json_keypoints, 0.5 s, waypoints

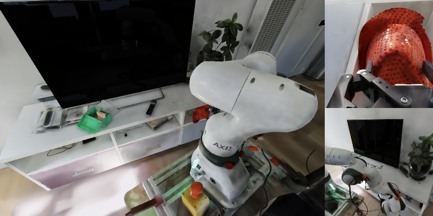R 357 -415 92, 85 46 -27, 24 13 96, 87. Camera -129 297 898, 62 -38 -68, -52 -85 0
{"arm": {"points": [255.7, -469.5, 125.3, 344.3, -421.4, 41.2, 370.1, -407.7, 143.7]}}

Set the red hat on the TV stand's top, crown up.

{"arm": {"points": [258.6, -465.2, 122.2, 353.0, -412.7, 63.3, 366.1, -405.8, 115.5]}}
